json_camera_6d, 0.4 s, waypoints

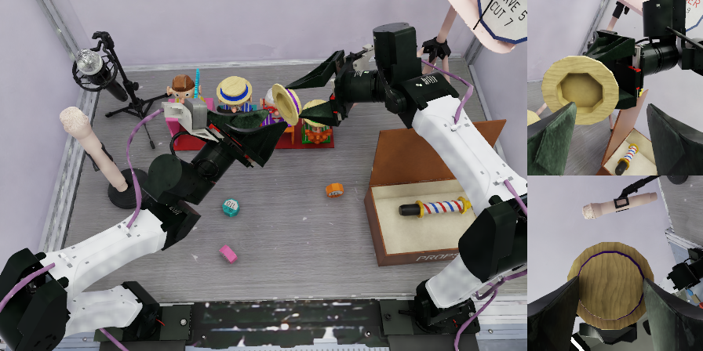R 65 -144 784, -86 -6 51, 28 77 57, 56. L 10 -99 735, 64 -77 -2, 47 41 -78, 63. Camera 957, -4 -49 -87
{"right": {"position": [0.065, -0.144, 0.784], "rotation": [0.428, -0.632, 0.646, 0.281, 0.772, 0.570], "gripper": 0.056}, "left": {"position": [0.010, -0.099, 0.735], "rotation": [-0.611, -0.486, -0.625, 0.470, 0.412, -0.781], "gripper": 0.063}}

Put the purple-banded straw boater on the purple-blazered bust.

{"right": {"position": [0.062, -0.153, 0.801], "rotation": [0.432, -0.744, 0.509, 0.404, 0.665, 0.629], "gripper": 0.016}, "left": {"position": [-0.005, -0.073, 0.782], "rotation": [-0.369, -0.719, -0.589, 0.580, 0.317, -0.751], "gripper": 0.064}}
